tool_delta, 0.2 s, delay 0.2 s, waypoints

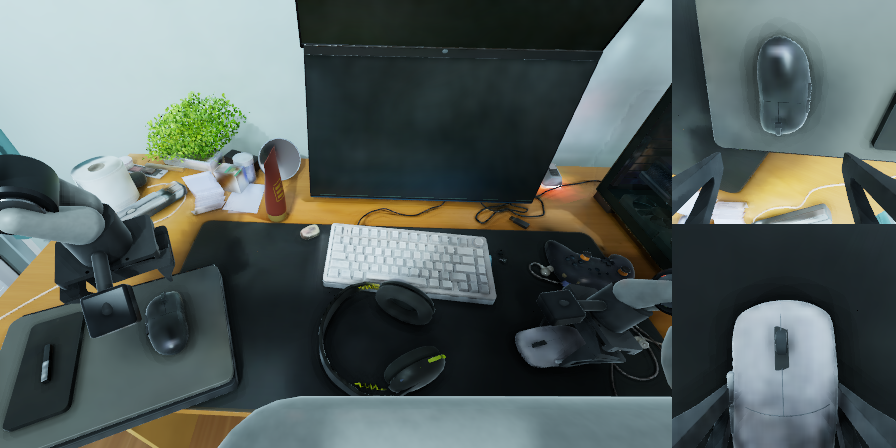R 361 514 250, -34 94 -3, -8 0 100, 60. L -269 377 267, -4 99 12, -89 1 -45, 75. Base. Camera 533, 0 70 72, 100 0 0

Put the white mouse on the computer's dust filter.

R511503467500500499459 L500500500500499500501 B500500500
